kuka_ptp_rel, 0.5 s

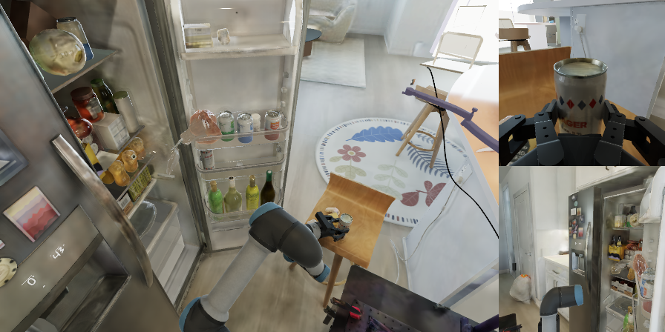R joints -246 -35 102 -233 -114 6, 341 -666 699, 0 -97 -22, -100 0 0, 52. Camera -199 1 1797, 68 -25 -69, -34 -94 0

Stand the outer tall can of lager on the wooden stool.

PTP_REL {A1 -0.07, A2 -0.44, A3 0.27, A4 0.78, A5 0.04, A6 0.38}
GRIP(74.7)
